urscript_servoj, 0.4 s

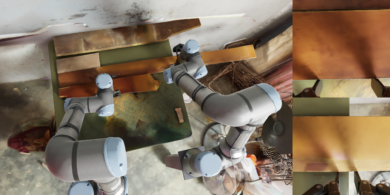R joints -80 -116 -108 -46 90 9, 579 -343 19, -1 0 -100, -1 -100 0, 30. L joints -96 -110 -121 -39 90 -7, 471 123 8, -1 1 -100, 1 -100 -1, 88. Camera 120 86 1239, 25 -15 -96, -20 -97 10
servoj([-1.4041, -2.0277, -1.8934, -0.7956, 1.5744, 0.1647]) # right
rq_move(167) # right
servoj([-1.6714, -1.9117, -2.1191, -0.6878, 1.5754, -0.1203]) # left
rq_move(0) # left

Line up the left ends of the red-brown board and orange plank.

servoj([-1.4060, -2.0368, -1.8785, -0.8014, 1.5735, 0.1630]) # right
rq_move(169) # right
servoj([-1.6678, -1.9227, -2.1021, -0.6915, 1.5767, -0.1171]) # left
rq_move(1) # left
